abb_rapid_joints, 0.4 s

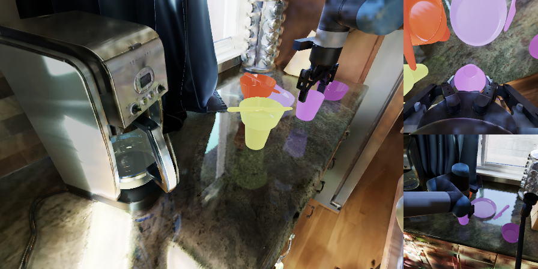R joints -219 -92 117 -116 -90 -20, 428 -172 112, 0 0 -100, -32 -95 0, 73. Camera 260 529 431, 54 -59 -60, -74 -67 -1
MoveAbsJ [-218.8,-91.8,117.4,-115.8,-89.9,-20.2], vmax, fine, tool0;
g_MoveTo 73.3;

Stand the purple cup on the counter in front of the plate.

MoveAbsJ [-218.9,-91.7,118.8,-117.2,-90.0,-20.2], vmax, fine, tool0;
g_MoveTo 33.4;
